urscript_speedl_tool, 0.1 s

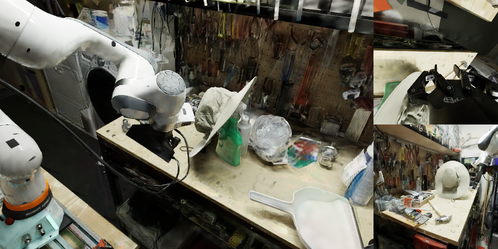R -99 562 686, -19 89 42, -84 -37 40, 56. Camera 693, 0 58 82, 100 0 0

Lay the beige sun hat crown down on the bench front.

speedl(in_tool([0.001, -0.089, -0.110, -0.22, -0.15, -0.03]), a=5)
rq_move(95)
